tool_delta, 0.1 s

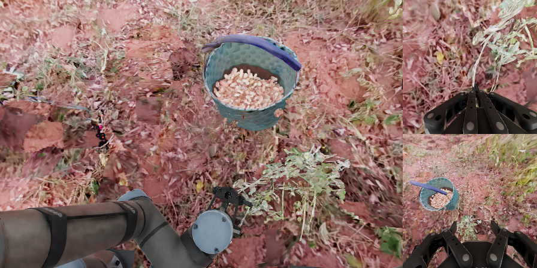R 388 328 268, 2 86 51, 100 1 -6, 88. L 35 776 104, 9 98 18, 92 -1 -39, 4. Camera 813, -3 88 48, 100 3 0

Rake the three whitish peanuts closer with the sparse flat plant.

L500498500500500500496
